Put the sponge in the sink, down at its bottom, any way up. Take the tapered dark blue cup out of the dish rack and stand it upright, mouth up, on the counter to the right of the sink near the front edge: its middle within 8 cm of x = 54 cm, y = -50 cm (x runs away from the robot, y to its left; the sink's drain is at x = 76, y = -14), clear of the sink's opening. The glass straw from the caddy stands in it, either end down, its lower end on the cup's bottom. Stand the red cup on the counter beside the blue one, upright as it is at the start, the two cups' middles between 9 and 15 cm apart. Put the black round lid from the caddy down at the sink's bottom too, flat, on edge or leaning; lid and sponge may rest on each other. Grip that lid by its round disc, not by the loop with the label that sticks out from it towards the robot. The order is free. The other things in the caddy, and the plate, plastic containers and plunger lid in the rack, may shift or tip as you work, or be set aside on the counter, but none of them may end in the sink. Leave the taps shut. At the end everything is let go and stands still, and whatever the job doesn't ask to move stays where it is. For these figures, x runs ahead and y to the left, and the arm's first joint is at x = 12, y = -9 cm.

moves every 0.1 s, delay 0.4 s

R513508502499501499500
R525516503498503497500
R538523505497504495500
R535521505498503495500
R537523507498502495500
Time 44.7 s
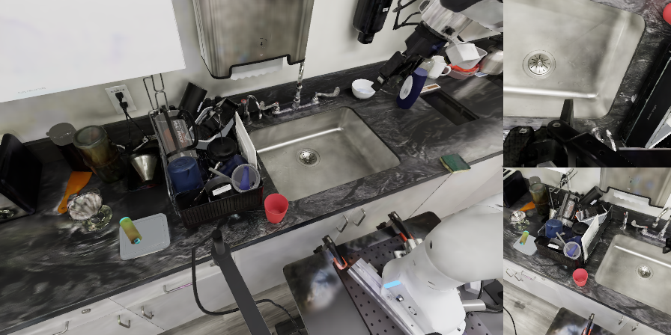C551 R588610407464593502424472441088e628537287

R538524508498502494500
R544527509498502494500
R536523509498502495500
R537524509498502495500
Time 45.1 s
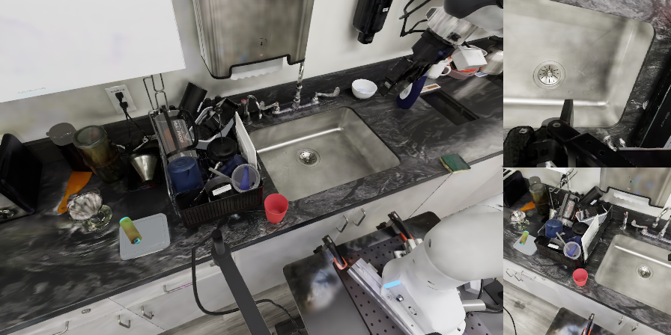C551 R597615407467594500421472446088e628537288

R539524509498502494500
R544527510498502493500
R537521509498501494500
R539522509498502494500
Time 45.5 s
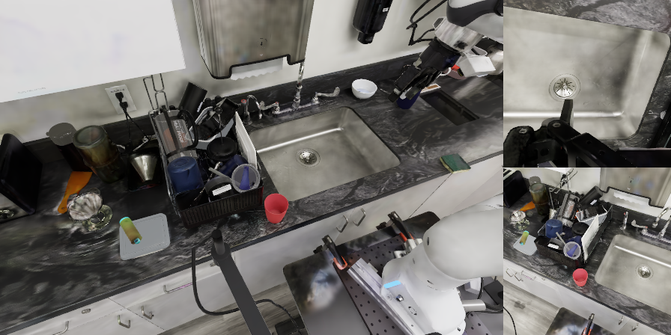C551 R608622409470596498417473450088e627536292

R541523510498502494500
R546525511498502493500
R539520510498501494500
R540520511498501494500
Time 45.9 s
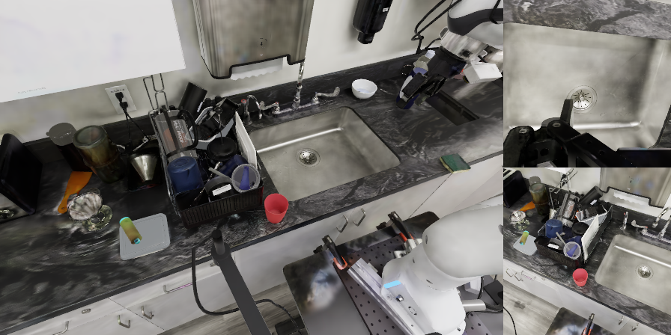C551 R617628409474596496415475454088e626535295

R542520512497502493500
R547523513497502493500
R540519512497501494500
R542520512497501493500
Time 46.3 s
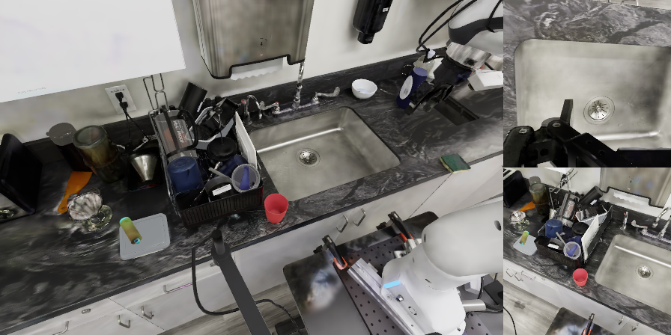C551 R626635410477597495413477457088e624535300

R544521512497501493500
R548524513497502492500
R541519511497501494500
R543520511497501493500
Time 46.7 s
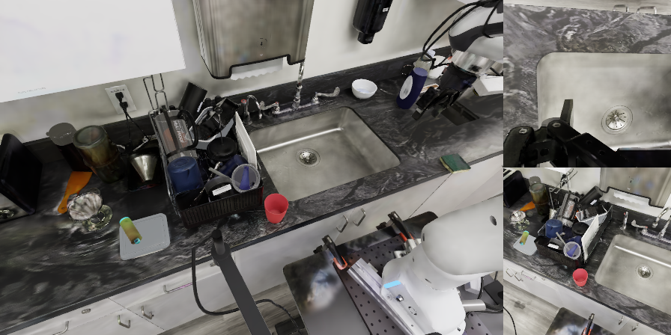C551 R636641412481598492410479461088e623534307

R544521512497501493500
R548524512496502493500
R541520511497501494500
R542521511497502494500
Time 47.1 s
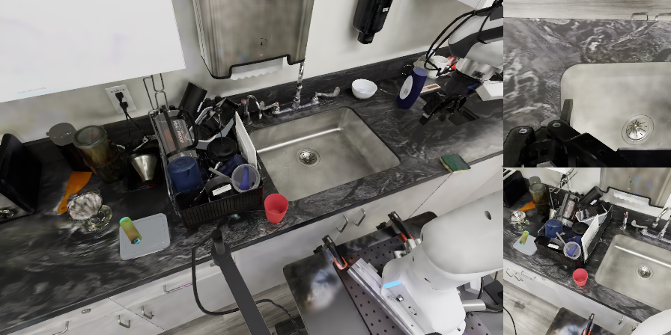C551 R646648413485598490408482465088e622535314

R543522513497502494500
R546524514497503494500
R538519513497502496500
R539521513497502496500
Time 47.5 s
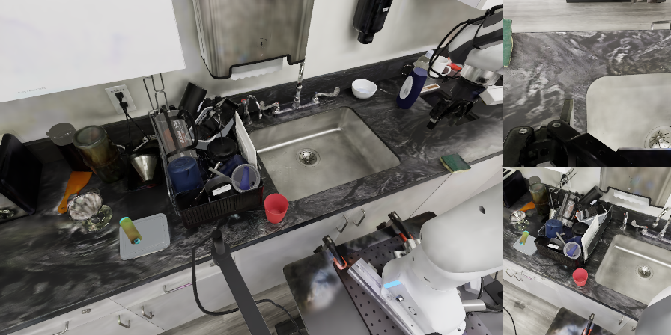C551 R657654414490599487406486468088e621536323

R541522514497502496500
R545525515497503495500
R538521514498502496500
R540522514498502496500
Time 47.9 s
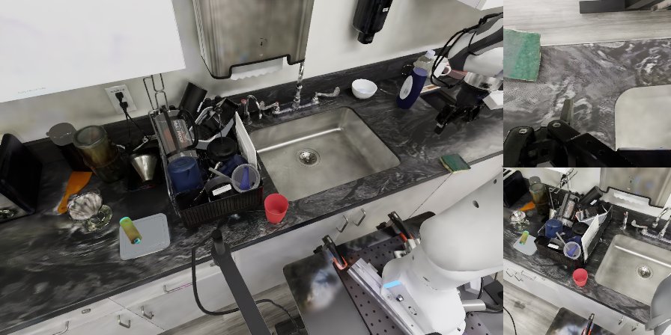C551 R667660415494599484405490471088e620539332

R541523514498502496500
R544524515498503496500
R539521513498502497500
R536520513498502497500
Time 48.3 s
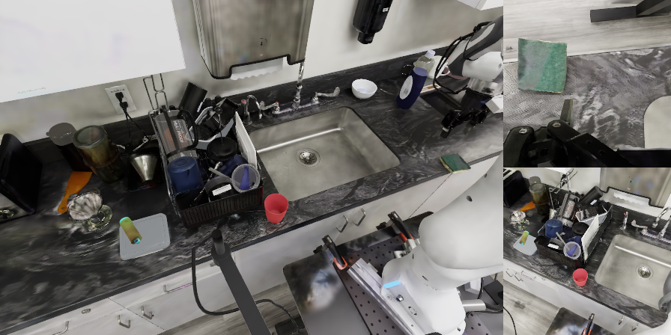C551 R678667417498598481403494475088e620543343

R533518512498502497500
R532516510499502497500
R531514507
R500500500500500500500
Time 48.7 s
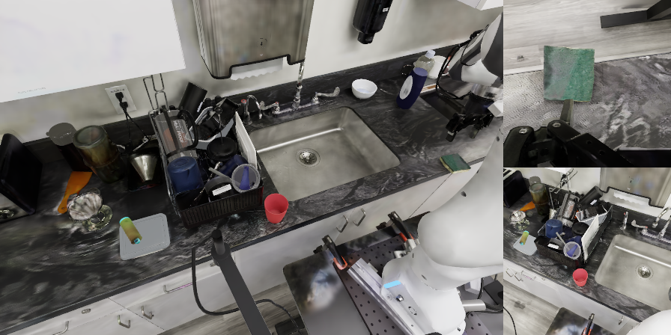C551 R686672418501598478403496478088e620547350

R500500500
hold
hold
R496507500493500498500
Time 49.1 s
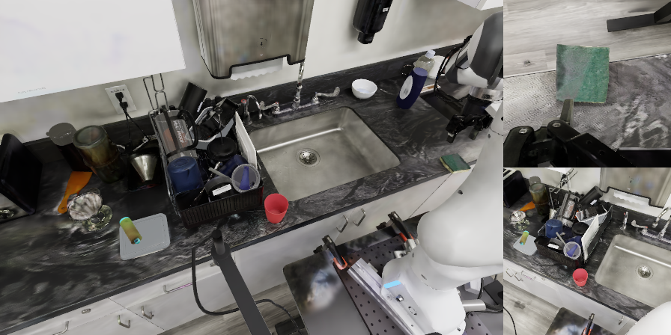C551 R689674420503597477402498479088e620550354

R494515502486501497500
R501528503481501495500
R512540506478501493500
R500500500500500500500
R500500500500500500500
R499494501
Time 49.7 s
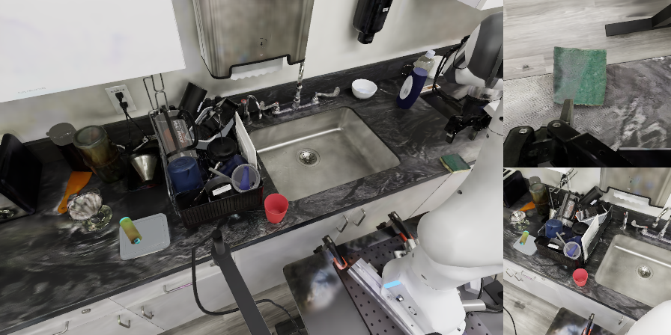C551 R687675420503596473402497479088e620552356

R499493501
R499494500
R499496499
R500497499
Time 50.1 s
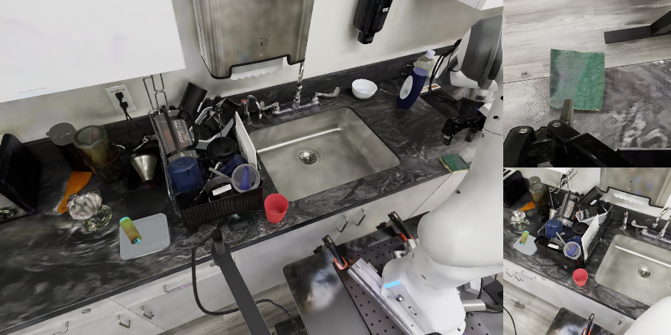C551 R687677419503596471402497479088e619553358

R500497499
R500497500
R500497500
hold
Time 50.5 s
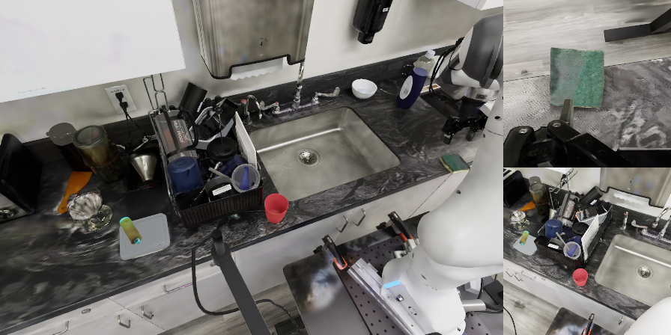C551 R687676419503596471402497479088e619552357

hold
hold
hold
hold
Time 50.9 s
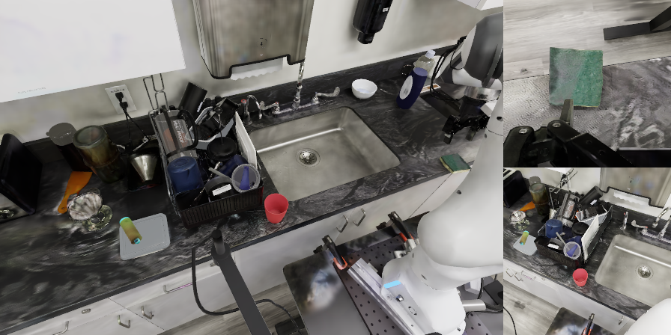C551 R686675419503596472402497479088e619552356

hold
R499501502499500499500
R496500503498500499500
R493500504497500498500
R491500505496500498500
R489500506495500497500
R489499506494501497500
R490499505493501496500
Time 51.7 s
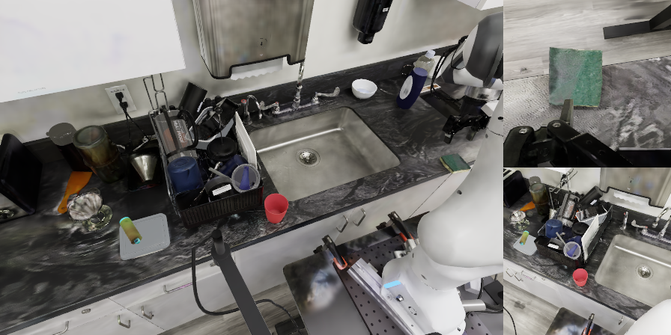C551 R686675419503596473402497479088e619551356

R493499504493502497500
R497501505492502497500
R500503506491502497500
R502506508490502496500
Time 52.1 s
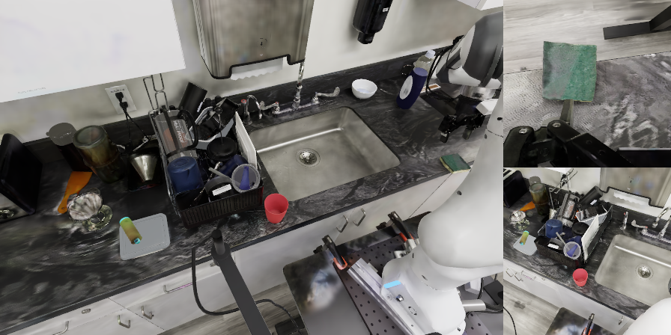C551 R683675421504596471403498478088e618552356

R503508509489502495500
R503509510489501495500
R503509511489501495500
R504507510490501496500
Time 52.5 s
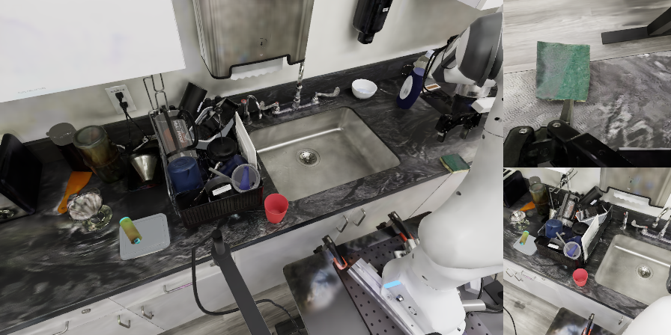C551 R681676421505594467402498479088e617554358

R505506509491502496500
R507506507491502497500
R508506506492502497500
R510507506492502497500
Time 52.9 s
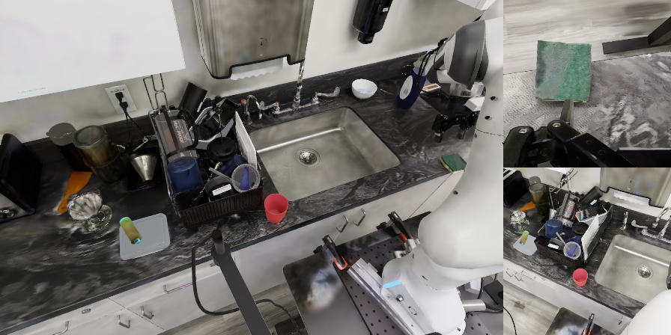C551 R681678423507592461402498479088e616558363

R510508506492502497500
R509508507492502497500
R508508507492502497500
R506506507493502498500
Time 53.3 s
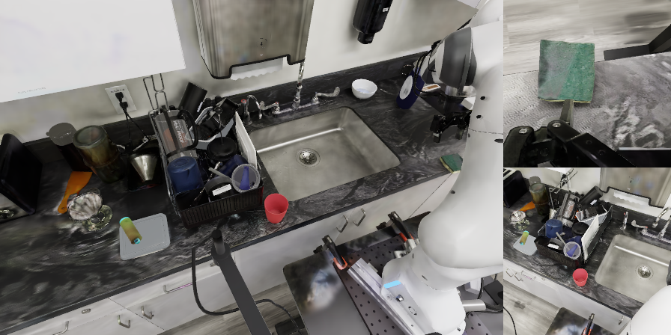C551 R683680424508590457402499479088e616561366

R507505505494502498500
R508505504494502498500
R509505503495502498500
R510505503495502498500
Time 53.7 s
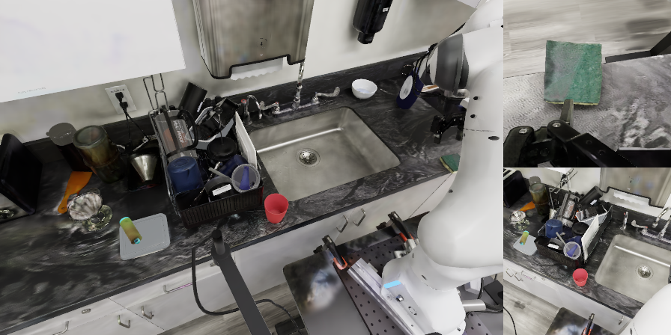C551 R684682424509588454402499479088e617565369

R510506503495501498500
R509506502495501498500
R509506502495501499500
R507504502495501499500
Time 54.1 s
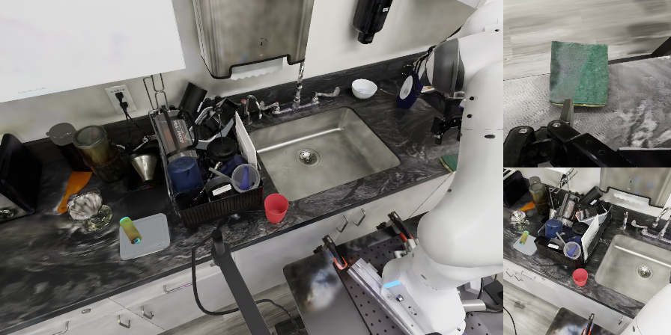C551 R687683424509587452402499480088e618567371

R507504502495501499500
R508504502496500499500
R508504501496500499500
R509504501496500500500
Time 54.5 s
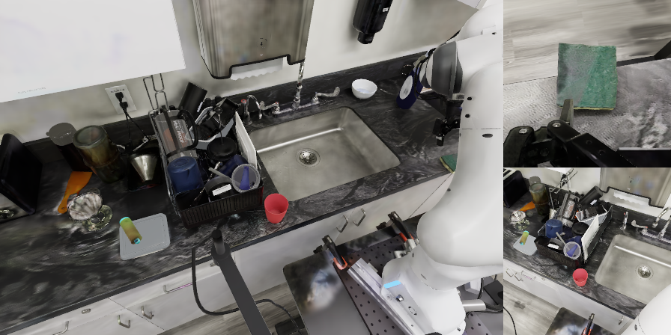C551 R689685424509587451402500481088e619569372

R510505501496500500500
R511505501497499500500
R511505500497499500500
R508504501497499500500
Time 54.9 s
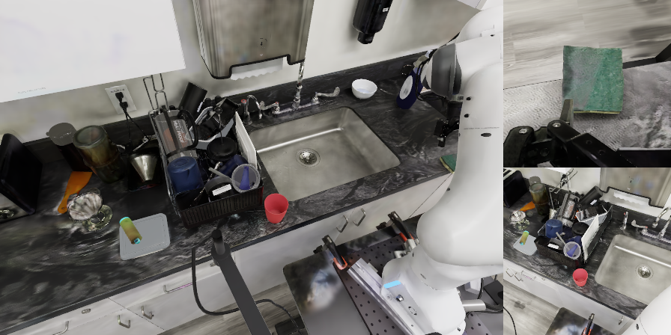C551 R691686423509586450402500482088e620570373

R507506502497499500500
R507507502497499499500
R507509501497499499500
R507510501498498499500
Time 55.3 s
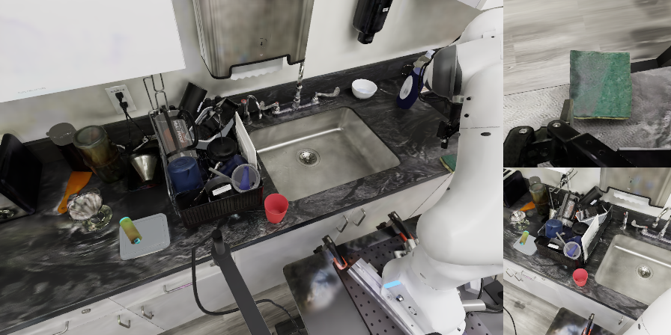C551 R693687422509586450402500482088e621571373

R508511501
R508511501
R508511499
R506509500
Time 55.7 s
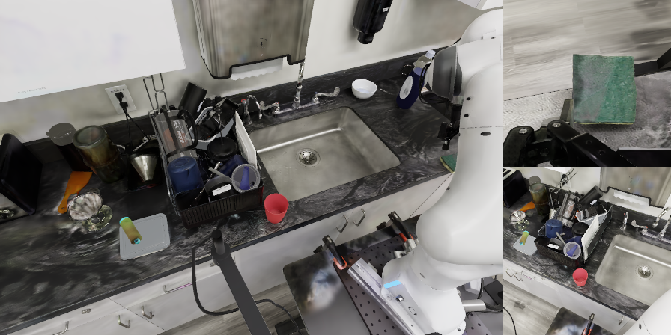C551 R694688421509586449402500482088e622572374

R505510499
R503511498
R502512497
R502513496
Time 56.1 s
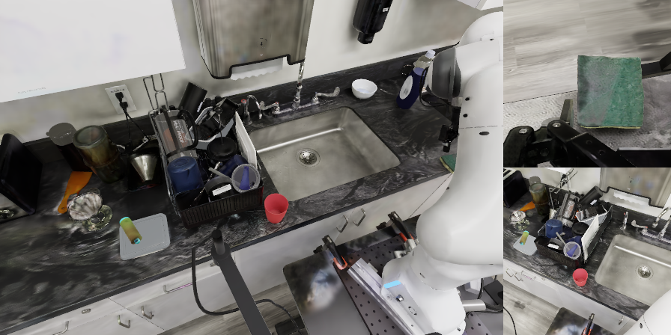C551 R696690420509586449402500482088e622573374

R502513496
R502513496
R502513496
R502511497
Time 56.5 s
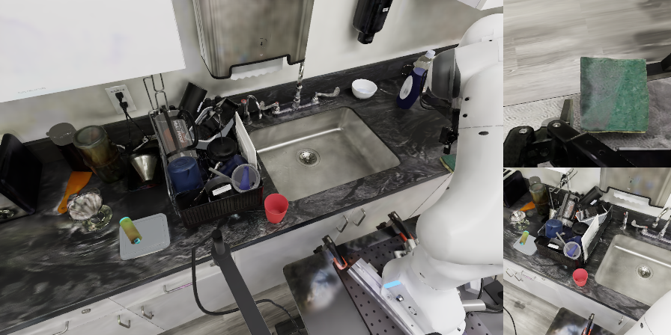C551 R697692419510585449402500482088e623573375

R502511497
R502511497
R501512497
R501513496
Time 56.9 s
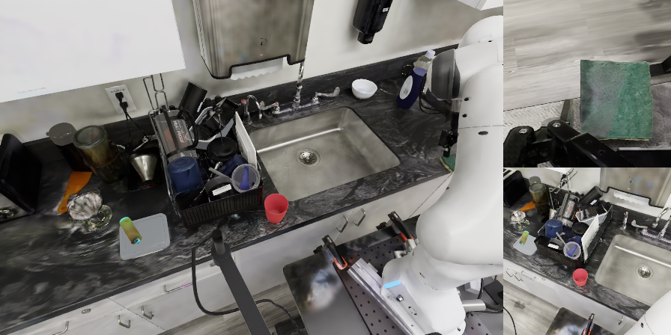C551 R697694417510585449402500482088e623574375

R501514496
R502514496
R502514496
R502512497
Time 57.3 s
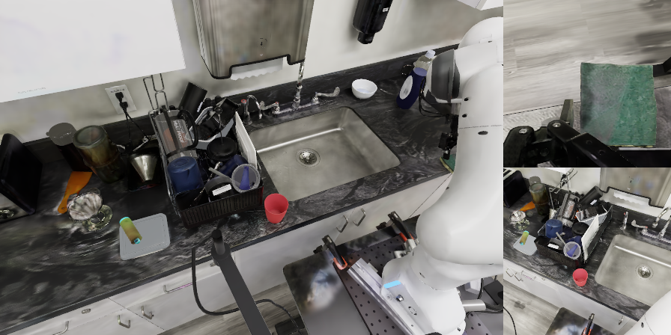C551 R697696416510585449402500482088e623574375

R501509499
R500507501
R500505502
R500505502
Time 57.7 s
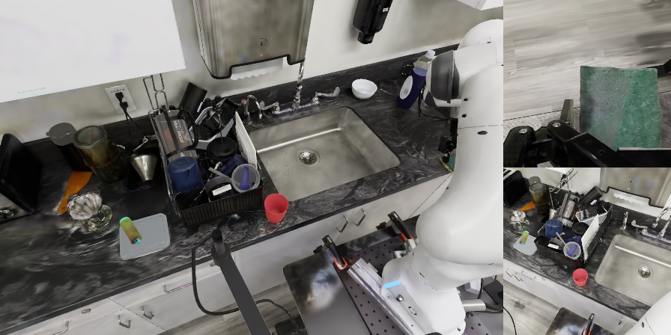C551 R698699415510585449402501481088e623575375

R501504502
R501503502
R502502502
R502500502
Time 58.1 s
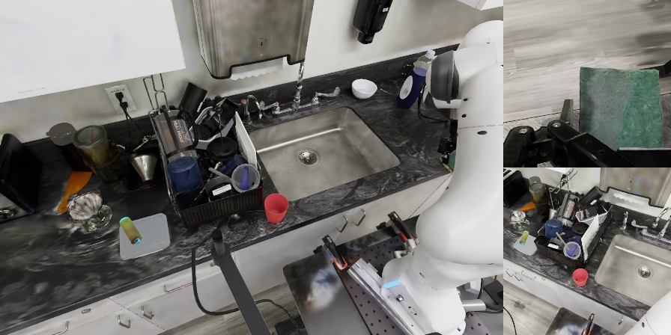C551 R698699414510585449402500481088e623575375

R502500503
R501499502
hold
hold
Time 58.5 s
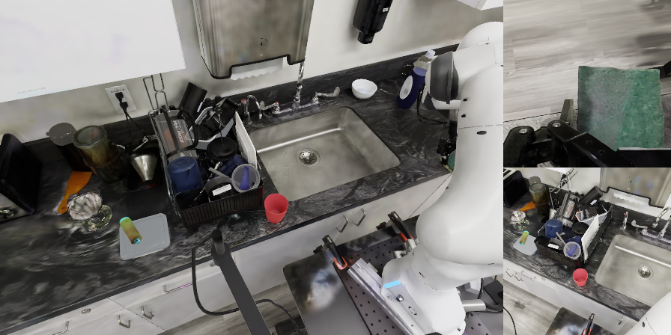C551 R698700414510585448402500481088e623576376

hold
hold
hold
R500502499
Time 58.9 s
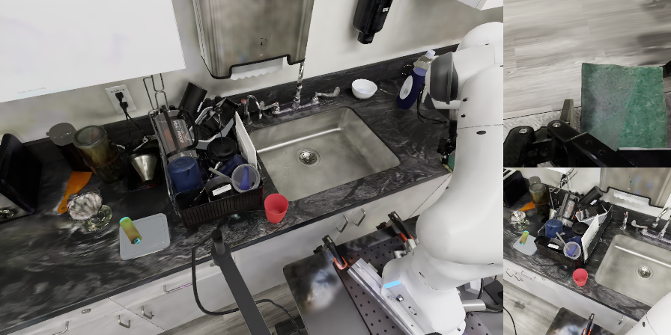C551 R698701415511585449402500480088e623576376

R500505500
R500505500
R500504500
R500502500
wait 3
R499500501500501500460
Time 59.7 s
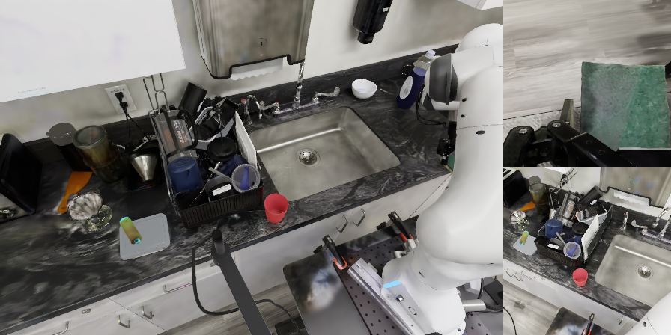C551 R698702415511585448402500480088e624577376

R499500500500501501460
R499500500500501501460
R499500500500501501460
R499500499499501500460
R498500499499501500460
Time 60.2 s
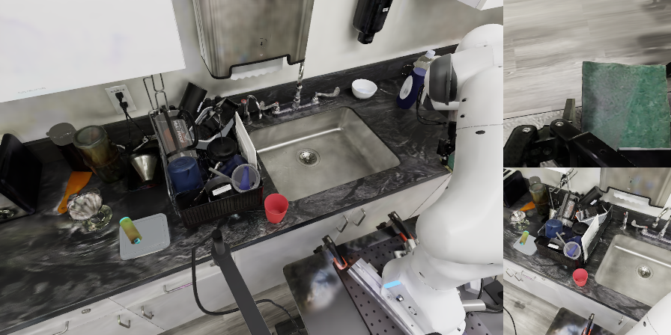C551 R698702415511585448402500480070e624577376

R498500500500501500460
R498500500500500500460
hold
hold
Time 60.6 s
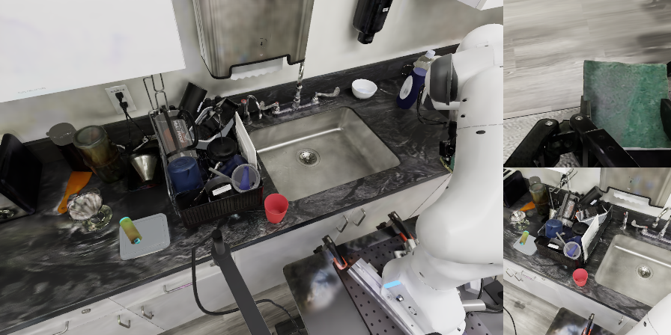C551 R698702415510585448402500481062e624577376

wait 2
R489482511
R479463522
R465462524501502500490
R456467521501503500490
R452477514501504499490
R462487506501503500490
